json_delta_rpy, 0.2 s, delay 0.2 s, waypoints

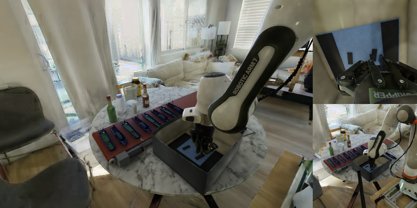R 366 98 34, 0 1 -100, -99 15 0, 23. Camera 118 510 510, 71 -53 -46, -60 -80 -3

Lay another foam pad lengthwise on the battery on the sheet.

{"arm": {"position": {"x": -0.5, "y": 1.2, "z": 0.5}, "rotation": {"roll": -0.3, "pitch": 0.0, "yaw": -0.2}}}
